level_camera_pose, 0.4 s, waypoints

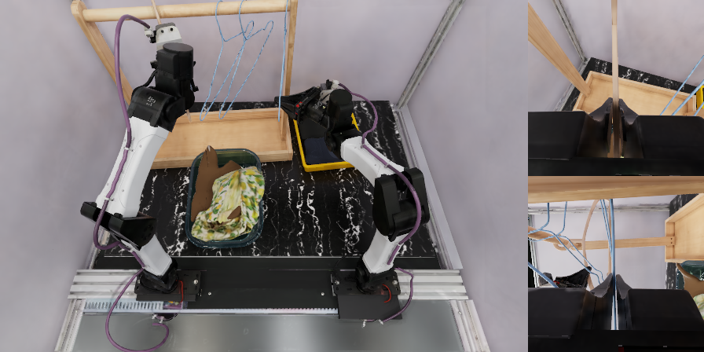R 38 630 632, -74 1 68, 1 100 -1, 4. L -235 519 601, -31 29 90, 95 1 33, 7. Camera 966, -1 86 50, 100 2 0
R509657408426501568501600499004 L441630400469529590595501533007

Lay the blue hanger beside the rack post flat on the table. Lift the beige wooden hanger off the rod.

R508650405426501568501600499000 L440625397470525592595497532000
